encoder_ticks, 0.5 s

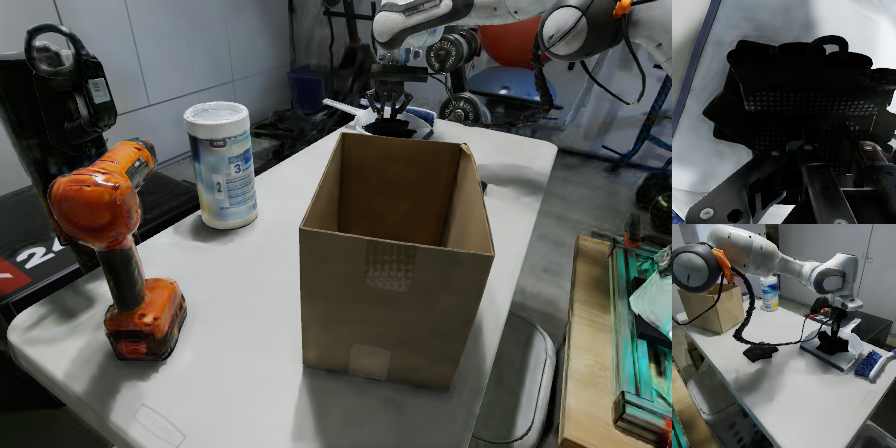R joints -15 52 -13 -59 11 111 37, 715 -298 45, 0 0 -100, 90 43 0, 21. Camera 305 753 434, 39 -73 -56, -87 -49 3
1875,2644,1902,1378,2169,3309,2469,21

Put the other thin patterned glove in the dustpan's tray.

1864,2613,1920,1379,2150,3282,2195,70
